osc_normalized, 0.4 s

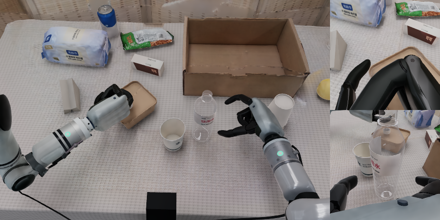R 366 -132 121, 22 91 -36, 97 -23 1, 84, tips -3 86 134, -11 154 143, -18 80 87, -32 84 75, -49 86 65. L 446 181 109, 80 20 -56, 24 -97 0, 44, tips 19 91 123, 42 128 144, 31 82 79, 47 86 69, 60 82 58. Camera -11 -21 729, 55 6 -84, 6 -100 -4

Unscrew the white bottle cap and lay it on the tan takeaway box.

[-0.014, -0.058, 0.062, 0.000, 0.000, 0.000, -0.78, 0.000, 0.000, 0.000, 0.000, 0.000, 0.000, 0.000, 0.000, 0.000, 0.000, 0.000, 0.000, 0.000, 0.000, 0.000, 0.030, 0.075, 0.030, 0.000, 0.000, 0.000, -0.01, 0.000, 0.000, 0.000, 0.000, 0.000, 0.000, 0.000, 0.000, 0.000, 0.000, 0.000, 0.000, 0.000, 0.000, 0.000]
